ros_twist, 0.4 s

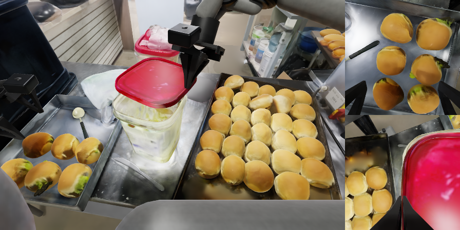R 392 26 270, -40 24 -89, 50 87 1, 2. L 353 425 181, 0 -34 -94, -100 -4 1, 87. Base. Camera 65 61 500, 70 0 -71, 0 -100 0

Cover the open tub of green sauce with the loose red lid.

right_twist: {linear: {x: -0.031, y: 0.033, z: -0.036}, angular: {x: -0.02, y: 0.00, z: 0.28}}
right_gripper: {position: 0.000}
left_twist: {linear: {x: 0.000, y: 0.000, z: 0.000}, angular: {x: 0.00, y: 0.00, z: 0.00}}
left_gripper: {position: 0.088}
cmd_vel: {linear: {x: 0.000, y: 0.000}, angular: {z: 0.000}}
